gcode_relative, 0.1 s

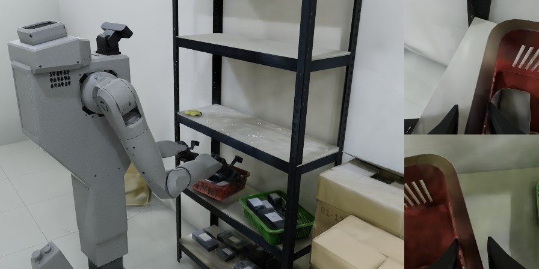R 727 -134 127, 72 -15 -68, -20 -98 0, 28. L 707 193 127, 69 24 -69, 32 -95 -1, 28. Base. Camera -702 -1462 1096, 62 70 -34, 75 -66 0

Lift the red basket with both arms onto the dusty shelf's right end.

T1 G91 G1 X-13.0 Y-3.3 Z6.9 A-0.1 B0.0 C-0.4 S0.0
T2 G91 G1 X-10.6 Y-3.2 Z6.3 A-0.2 B0.0 C-0.4 S0.0
